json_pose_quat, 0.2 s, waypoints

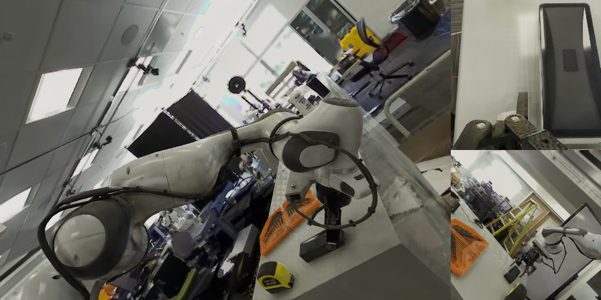R 586 -11 24, -30 65 -70, 91 41 -1, 72. Camera 236 -531 408, 54 84 -7, 52 -40 -75
{"arm": {"position": [0.586, -0.011, 0.024], "rotation": [0.327, -0.501, -0.775, -0.206], "gripper": 0.072}}

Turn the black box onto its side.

{"arm": {"position": [0.584, -0.009, 0.025], "rotation": [0.322, -0.499, -0.778, -0.206]}}
